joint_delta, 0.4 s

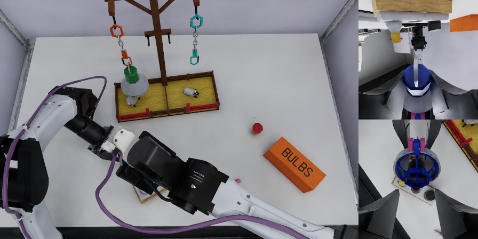R joints 60 93 84 -38 3 -1, 221 61 215, 39 58 -72, 86 -51 6, 59. L joints -8 120 84 -81 49 -52, 266 125 126, -41 -70 -58, 85 -53 5, 36. Camera 68 -35 899, 37 2 -93, 0 -100 -2

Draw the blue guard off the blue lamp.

R497535506535504501501 L500500500500500500464
